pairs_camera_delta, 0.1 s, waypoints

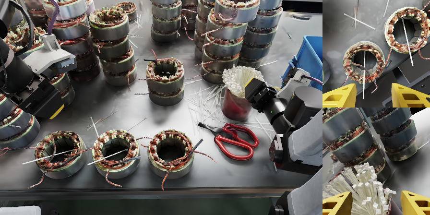R 273 -61 607, -5 -67 74, 89 30 33, 47. L -227 -4 450, 18 51 84, 79 43 -43, 34. Camera 539, -2 -67 -74

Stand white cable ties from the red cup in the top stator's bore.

R: position x=+2 y=-2 z=+0 rotation rx=-0.1 ry=+0.7 rz=+0.5 grip=+1 | L: position x=+0 y=+0 z=-1 rotation rx=+0.2 ry=+0.0 rz=+0.0 grip=-1
